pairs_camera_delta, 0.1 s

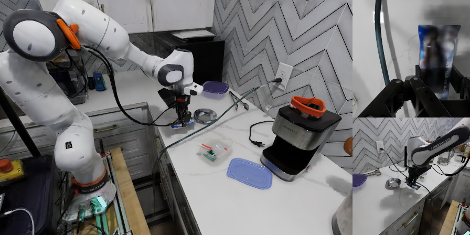R 30 25 866, 0 84 54, -38 -50 78, 44. Camera 583, -2 -82 -58

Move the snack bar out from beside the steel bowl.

position x=-13 y=+18 z=+11 rotation rx=+2.7 ry=-5.0 rz=-4.7 grip=-40
